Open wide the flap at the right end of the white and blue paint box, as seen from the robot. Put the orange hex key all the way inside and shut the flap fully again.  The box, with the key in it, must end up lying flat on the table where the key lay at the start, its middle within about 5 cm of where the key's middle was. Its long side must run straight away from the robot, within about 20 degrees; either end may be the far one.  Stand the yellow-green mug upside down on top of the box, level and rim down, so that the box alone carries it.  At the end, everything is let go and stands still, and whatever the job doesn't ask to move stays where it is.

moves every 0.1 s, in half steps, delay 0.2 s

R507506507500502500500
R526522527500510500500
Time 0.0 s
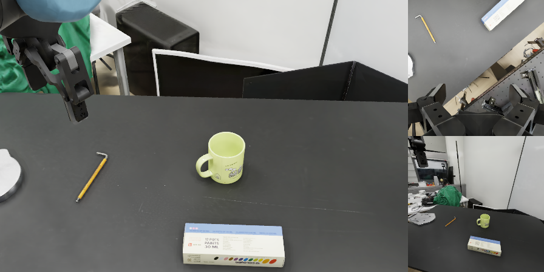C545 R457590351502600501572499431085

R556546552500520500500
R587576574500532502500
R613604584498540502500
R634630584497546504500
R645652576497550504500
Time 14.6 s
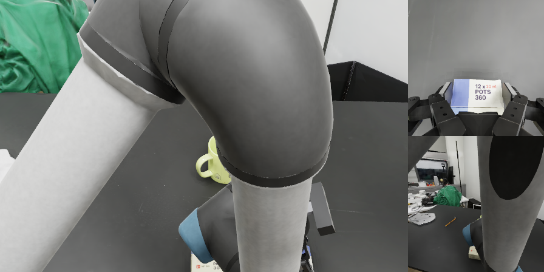C545 R553696359541591501501500400066

R496504499
hold
hold
R498502500500500500518
R500500500500500500518
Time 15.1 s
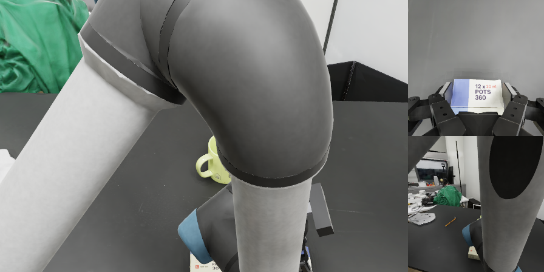C545 R552697359540592501501500400066

R500500500500500500518
R500500500500500500508
hold
hold
hold
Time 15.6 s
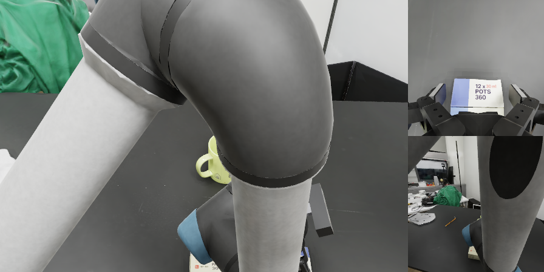C545 R552697359540592501501500400085

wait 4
R500502500500500514500
R500506500499500530500
R502504500499500542500
R504502503501500543500
R504500503501500541500
R506500503501500541500
R506498501499500540500
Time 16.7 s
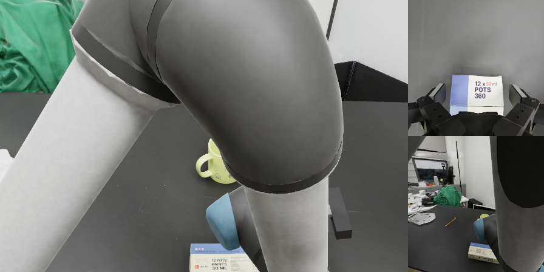C545 R551699359512599500501500400085

R506498501499500540500
R506498501501500541500
R506500503501500541500
R504502501501500543500
R502502500499500540500
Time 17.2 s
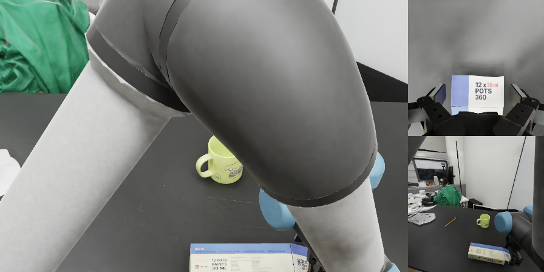C545 R551700359483599500501500400085

R502502498500500526500
R504502501500500524500
R502504500499500528500
R504502501499500528500
R502504500499502528500
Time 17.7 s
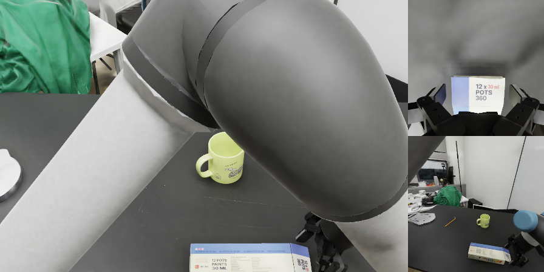C545 R551700359458591499502500400085

R502502498501502531500
R504504501502500527500
R502502498502500527500
R502504500499500528500
R504502501499500528500
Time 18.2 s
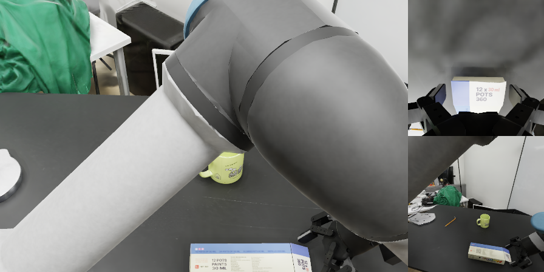C545 R551701359439579500501500400085

R504504501499500528500
R502502498501500531500
R502504498500500526500
R502502500500500514500
hold
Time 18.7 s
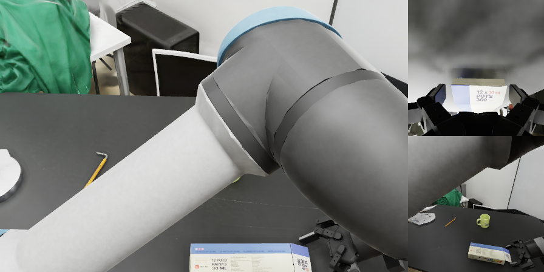C545 R552701359421561499501500400085

hold
hold
hold
R500500498500500500473
R500500498500500500473
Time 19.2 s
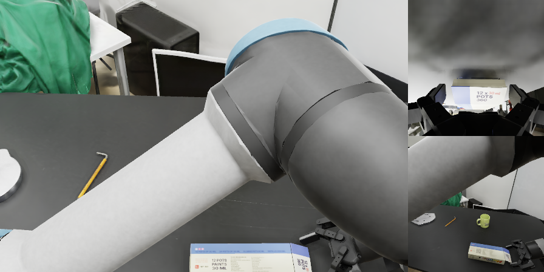C545 R552701359420560499501500400085

R500500500500500500476
R500500500500500500491
R500500500500500500491
R500500500500500500491
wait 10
R502496500501500484490
R504494501501500470490
R506488501501500458490
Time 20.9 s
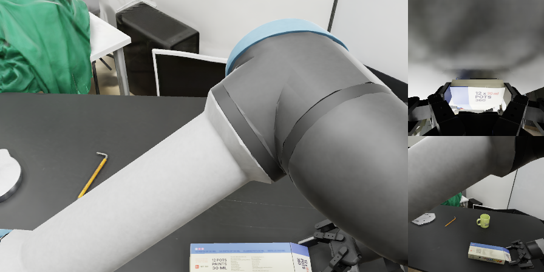C545 R552701359421561499501500400067

R506488501501500458490
R506486501501500456490
R506484501501500456490
R504484501499500457490
R504484501499500457490
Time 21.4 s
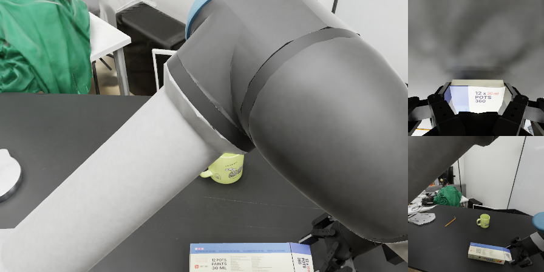C545 R553700359442582500501500400067

R502484500499500457490
R502482500501500456490
R500482502501500456490
R500482502501500456490
R500484502501500458490
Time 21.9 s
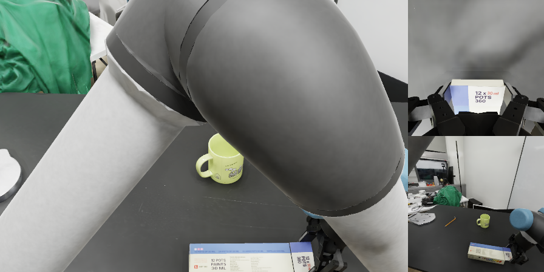C545 R553697359475597500501500400067

R500484502501500458490
R498484502499500457490
R496484501499500457490
R496484501499500457490
R496486501501498458490
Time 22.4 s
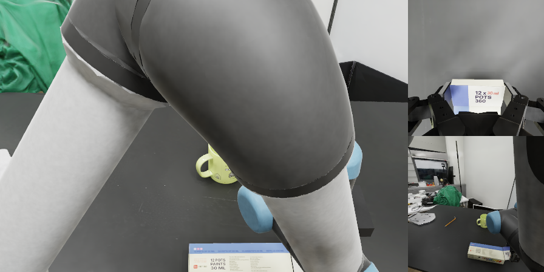C545 R553695359505600500501500400067

R494488501501500458490
R492490499501500458490
R492492499500500465490
R492494499500500474490
R494496499499500482490
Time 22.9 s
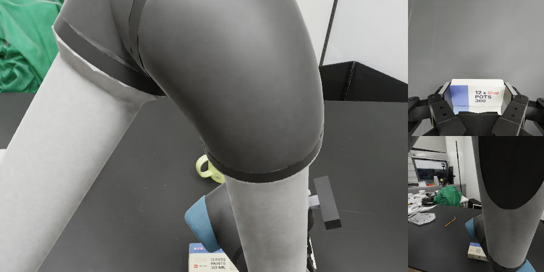C545 R552692359537593501501500400067

R494498499501500482490
R496498499500500486490
R496500499501500492490
hold
hold
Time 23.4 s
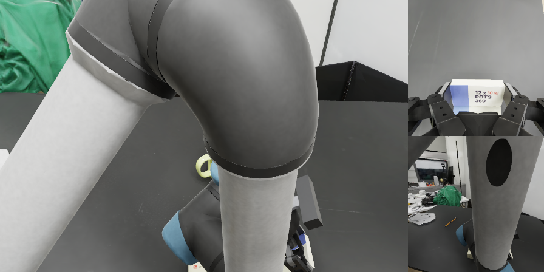C545 R551691359551586501501500400067

hold
hold
R498500500500500500518
R500500500500500500518
R500500500500500500518
R500500500500500500507
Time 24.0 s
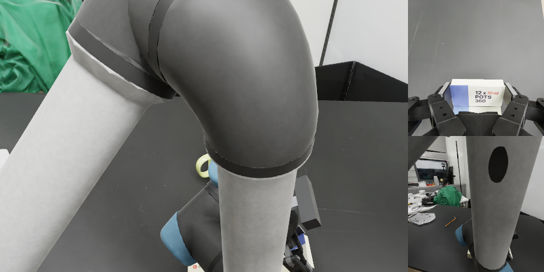C545 R551691359551586501501500400073

hold
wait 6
R500480500
R500460500
R500422500
R502400502
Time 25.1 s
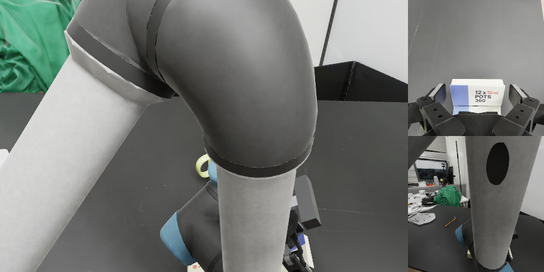C545 R551689359551586501501500400085

R502424502
R502464502
hold
hold
hold
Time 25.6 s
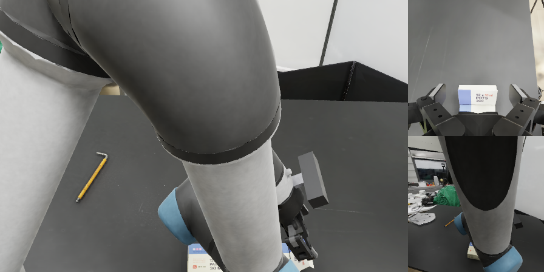C545 R551677359551586501501500400085

R492498511498496500500
R473502542497486506500
R438508589494470511500
R400512633493454517500
R357512662488442520500
R316510675485434526500
R277502675483426528500
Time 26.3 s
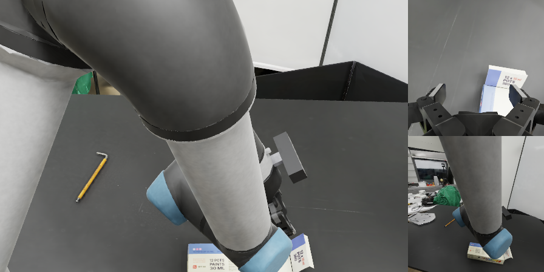C545 R538679376543590507521497402085

R246496659483422530500
R224488633481422527500
R215482601480426525500
R222474570480430523500
R244470539482438521500
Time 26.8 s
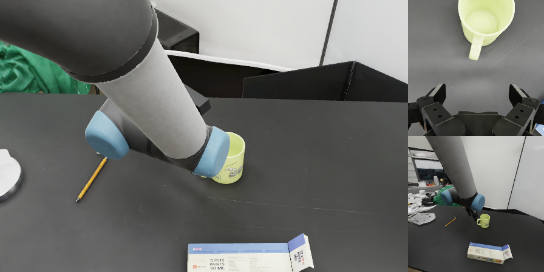C545 R484680410517598510572495430085

R280470517485448518500
R331474504488460512500
R394480500493474507500
R453488500497488504500
R489494502
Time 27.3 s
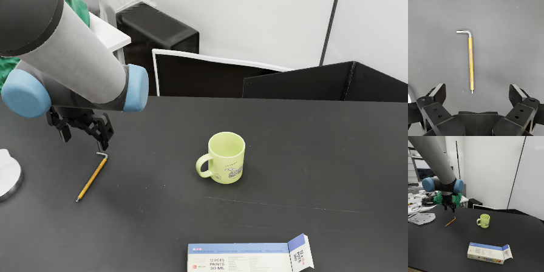C545 R432675416500600499595500468085

R501494504
R501494504
R499496504
R499496504
R499496504
R502498502
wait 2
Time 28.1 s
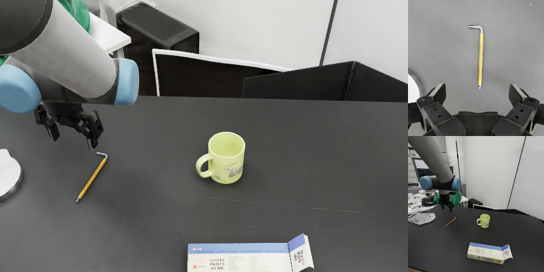C545 R431674416500600500595500470085

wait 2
R499520496
R496568485
R495628469
R493664448498502500500
R492658440
R493612448
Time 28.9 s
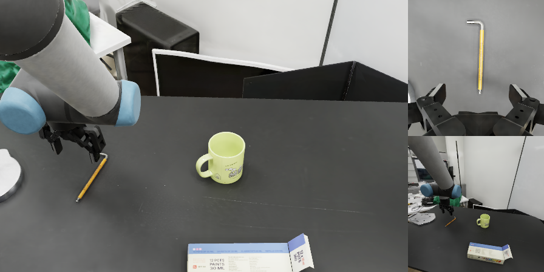C545 R430687413500600500595501470085

R497558471
R498520487
R499508494
R499506494
R499506494
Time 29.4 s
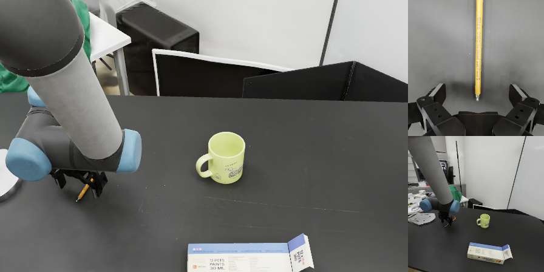C545 R430704406500600500595500469085

R499504496
R500504498
R500502498
hold
hold
R500500500500502500460
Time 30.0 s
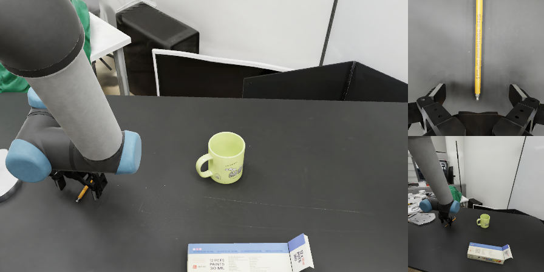C545 R429705406500600499595500469085

R500500500500502500460
R500500500500500500460
R500500500500500500460
R500500500500500500460
R500500500500500500461
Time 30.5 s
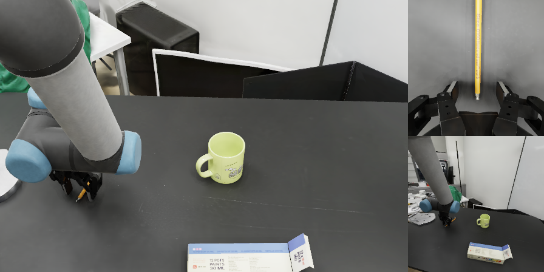C545 R429705406500600499595500468045

R500500500500500500475
R500500500500500500490
R500500500500500500493
R500500500500500500493
R500500500500500500493
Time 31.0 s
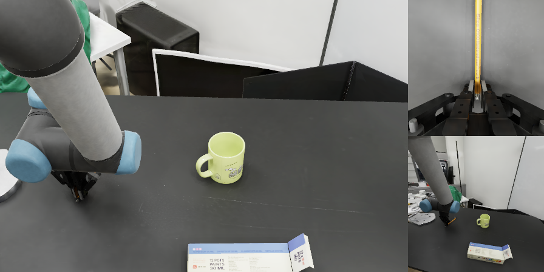C545 R429705406500600499595500468007

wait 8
R500492500
R500484500
R500446500
R500416502
R500390502
R500392502
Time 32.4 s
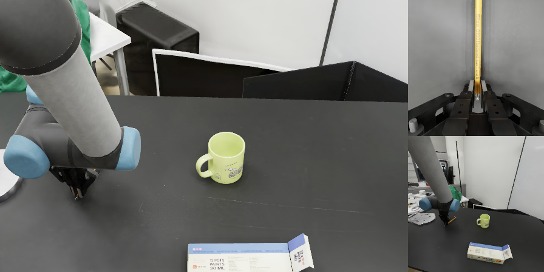C545 R429700405500600499595500468007

R500390502
R500392502
R501428504
R501464504
R501494504
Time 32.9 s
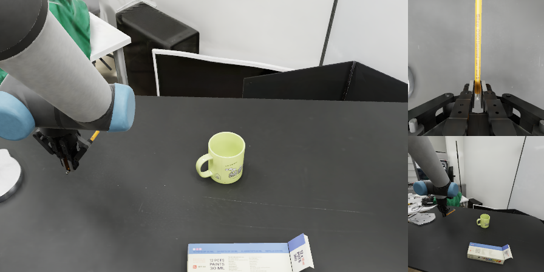C545 R429677405500600499595500468007

R499494504
R499494504
R499496504
R502496502
R502498502
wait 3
R502500502
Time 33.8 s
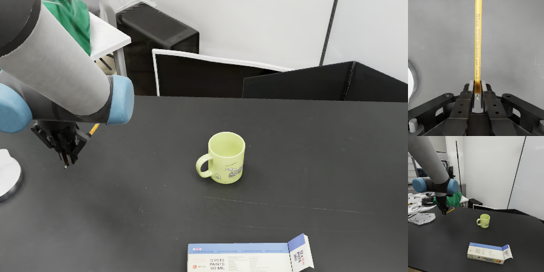C545 R429675406500600499595500468007

R506500503500498500493
R513500504500496500493
R523500506500492500493
R533500510500488500493
R542502513500486500493
R550504515500482500493
R556504514500480500493
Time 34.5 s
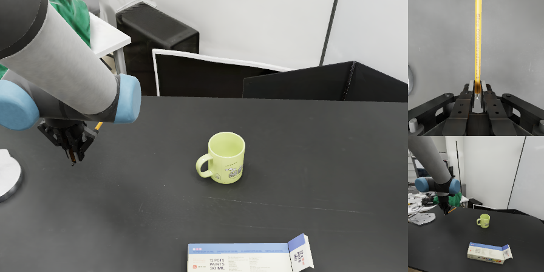C545 R435674408500600500597500475007

R565504513500478500493
R571504514498478500493
R579504513498474500493
R583504514498472500493
R589504511500470500493
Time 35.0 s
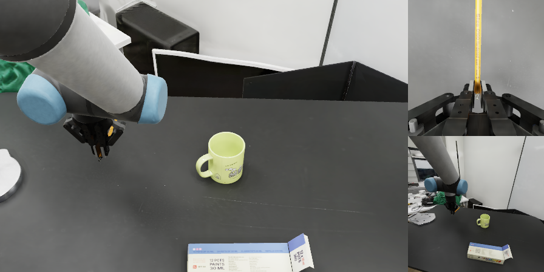C545 R449674411500600500600500492007

R596506510498470500493
R603506505498468500493
R607506504498466502493
R610504498500464502493
R612504495500464502493
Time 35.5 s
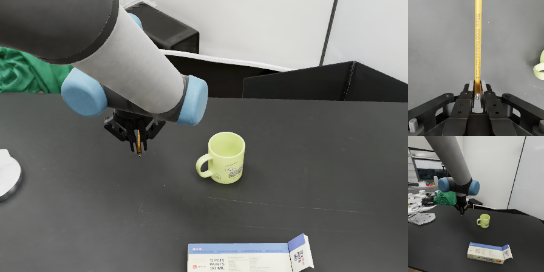C545 R469674414500600500599500514007

R615504491500462500493
R618506488498462500493
R621506482498460500493
R622506476498462502493
R622506472500462502493
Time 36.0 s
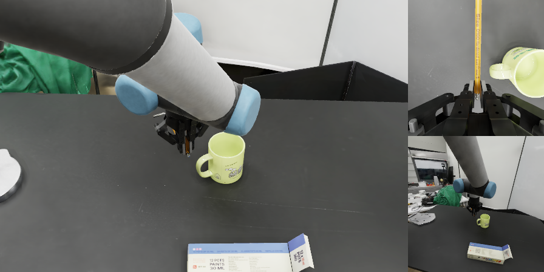C545 R497674412500600500590500544007

R621506468500462502493
R620506462500460500493
R619506457498460500493
R618506453498460500493
R616506451498462502493
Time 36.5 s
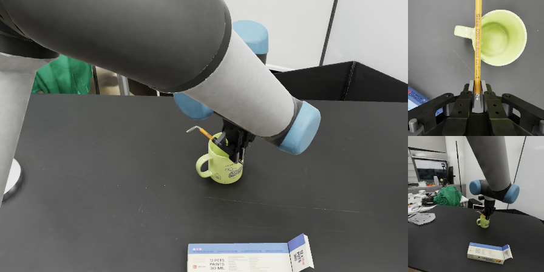C545 R522674406500600500574500567007

R611506446500462502493
R607506443500464502493
R602506438500464500493
R600506438500464500493
R594506437500466502493
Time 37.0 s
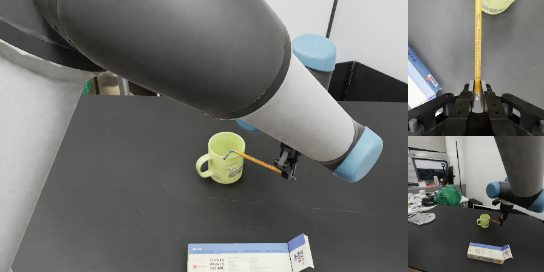C545 R550674393500600500549500587007

R590506438498468502493
R582506437498470502493
R576506436500470500493
R570506437500472502493
R565506440500474502493
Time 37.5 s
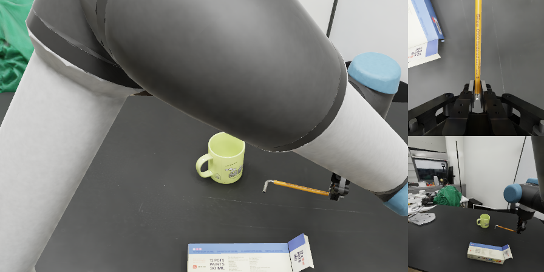C545 R569674381500600500527500596007

R558506445500476502493
R552506448500478500493
R542506454500482502493
R537506460500484502493
R530508465500486502493
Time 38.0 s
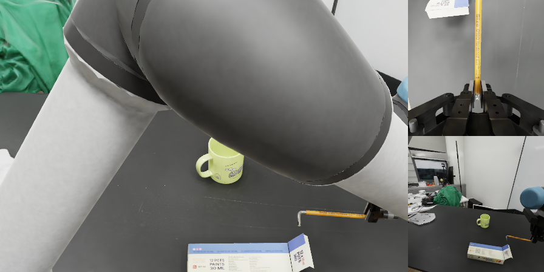C545 R583674367501600500507500600007

R523508471500488500493
R516506478500492500493
R510506488
R505506493
R500506498
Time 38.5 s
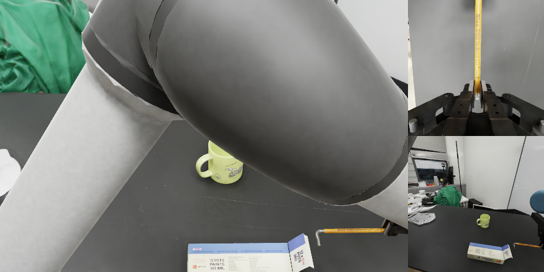C545 R588674361500600500499500600007

R498504500
R498504500
R498504500
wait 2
R502554500
R502650500
R498690500
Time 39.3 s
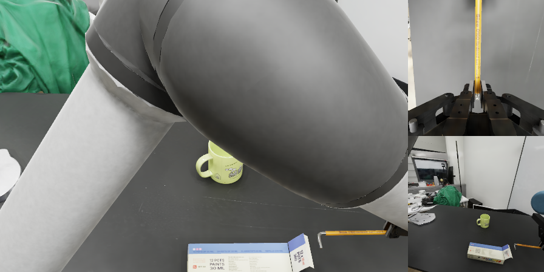C545 R589676361500600500499500600007

R494628497
R496542497
R498500500
hold
hold
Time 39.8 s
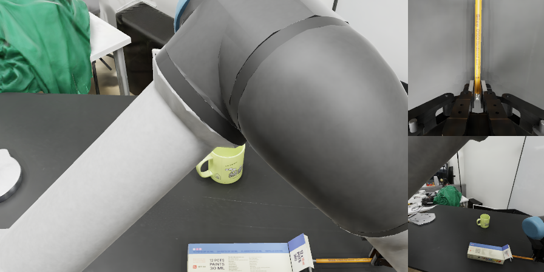C545 R589700361500600500499500600007

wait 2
R465504502
R390512503
R319518502
R328510497
R405502498
R476496500
R504496503
